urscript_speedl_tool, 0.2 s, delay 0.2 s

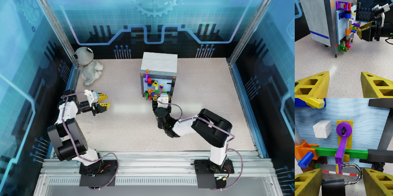R 68 857 511, -1 17 99, 100 -1 1, 50. L -225 794 457, 88 21 42, 43 0 -90, 40. Camera 984, -1 86 51, 100 1 0

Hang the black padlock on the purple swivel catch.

speedl(in_tool([0.001, 0.000, -0.001, 0.00, -0.03, 0.03]), a=5) # right
rq_move(233) # right
speedl(in_tool([0.000, 0.000, 0.000, 0.00, 0.00, 0.00]), a=5) # left
rq_move(146) # left
